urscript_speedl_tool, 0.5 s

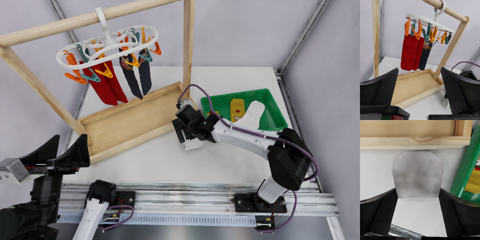R 32 768 398, -22 80 55, 91 -4 42, 78. L -302 460 221, 2 -33 95, 95 -29 -12, 87. Camera 864, -1 86 52, 100 1 0

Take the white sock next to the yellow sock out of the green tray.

speedl(in_tool([-0.025, -0.009, -0.034, -0.07, 0.58, 0.07]), a=5) # right
rq_move(42) # right
speedl(in_tool([0.000, 0.000, 0.000, 0.00, 0.00, 0.00]), a=5) # left
rq_move(0) # left
